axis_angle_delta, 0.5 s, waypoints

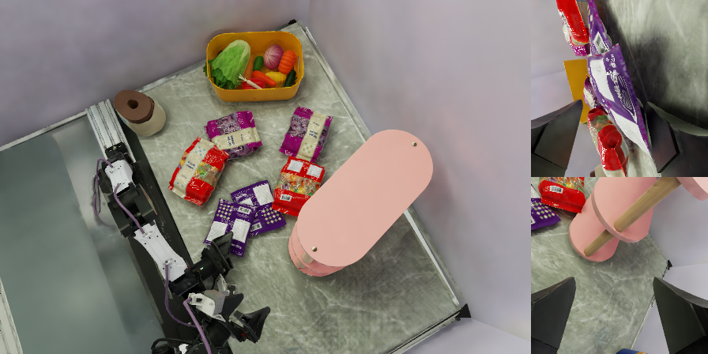R 196 -260 301, 86 44 -24, 49 -63 60, 85. L 205 -57 41, 92 15 -37, -36 -6 -93, 71. Camera 220 -285 1372, 13 26 -96, 90 -45 0

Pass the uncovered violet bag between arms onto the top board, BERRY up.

right position: 0.0 0.0 0.1; rotation: 0.32 -0.29 -0.90 0.1
left position: 2.3 0.9 0.2; rotation: 0.15 0.91 0.38 0.9; gripper: 7.2
